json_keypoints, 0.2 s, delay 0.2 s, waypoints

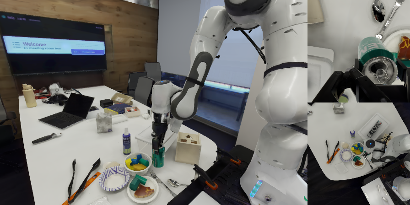R 419 116 170, 0 -2 -100, -47 88 -2, 62. Camera -34 567 641, 71 -63 -33, -66 -75 3
{"arm": {"points": [419.0, 118.6, 290.2, 438.7, 80.3, 170.9, 399.8, 152.5, 169.5]}}

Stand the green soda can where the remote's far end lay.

{"arm": {"points": [431.9, 56.5, 269.7, 442.5, 37.9, 149.7, 421.7, 75.0, 149.7]}}
